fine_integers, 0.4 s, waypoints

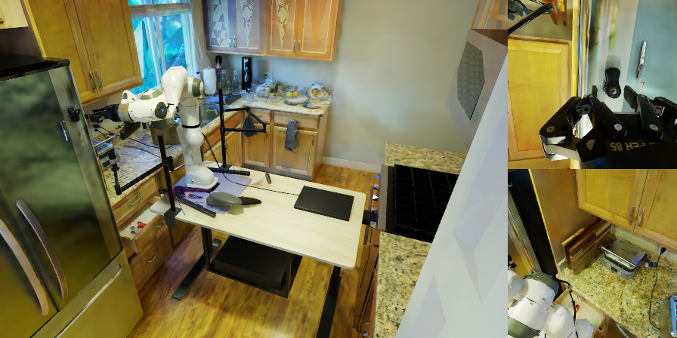R 100 566 634, 98 16 -12, -17 98 -6, 45. Camera -1023 1468 1090, 32 -80 -50, -93 -38 0
10016,56588,63415,-1860,16864,789,4465

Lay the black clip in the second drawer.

10466,58000,64140,-1555,16848,1320,4544
